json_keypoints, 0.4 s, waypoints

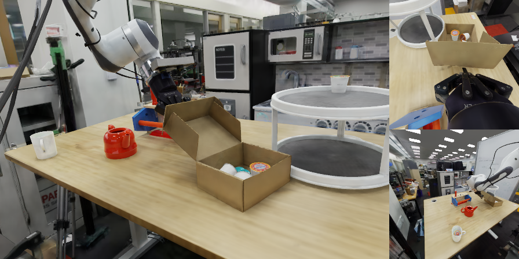R 587 -11 117, -20 -62 -76, -96 28 3, 0. Camera 4 -434 326, 79 53 -30, 53 -84 -8
{"arm": {"points": [611.4, 63.2, 208.2, 596.8, -14.2, 117.1, 577.4, -8.6, 117.6]}}

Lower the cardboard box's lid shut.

{"arm": {"points": [604.9, 42.7, 228.9, 591.1, -33.9, 137.0, 571.8, -27.9, 137.2]}}
